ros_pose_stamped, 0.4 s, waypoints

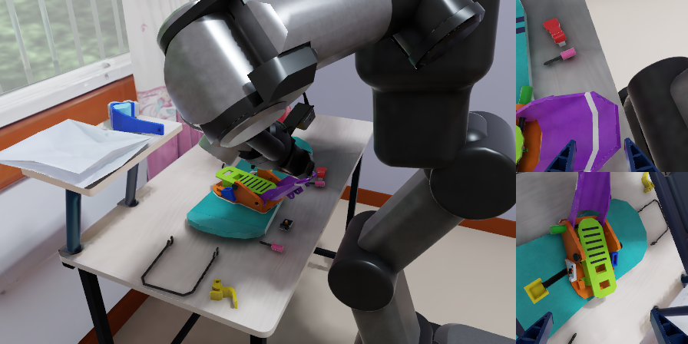R 329 -188 273, -11 68 -72, 40 69 60, 70. L 172 56 145, -18 -74 -65, -97 24 0, 34. Camera -64 816 601, 35 -79 -50, -91 -41 0
right_pose: {position: {x: 0.3293, y: -0.1876, z: 0.2728}, orientation: {x: -0.171, y: -0.912, z: -0.352, w: 0.124}}
right_gripper: {position: 0.0695}
left_pose: {position: {x: 0.1716, y: 0.0560, z: 0.1447}, orientation: {x: 0.559, y: -0.714, z: 0.260, w: 0.331}}
left_gripper: {position: 0.0336}

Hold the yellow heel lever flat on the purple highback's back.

right_pose: {position: {x: 0.3282, y: -0.1864, z: 0.2713}, orientation: {x: -0.170, y: -0.911, z: -0.353, w: 0.127}}
right_gripper: {position: 0.0685}
left_pose: {position: {x: 0.1699, y: 0.0511, z: 0.1402}, orientation: {x: 0.560, y: -0.714, z: 0.260, w: 0.331}}
left_gripper: {position: 0.0340}
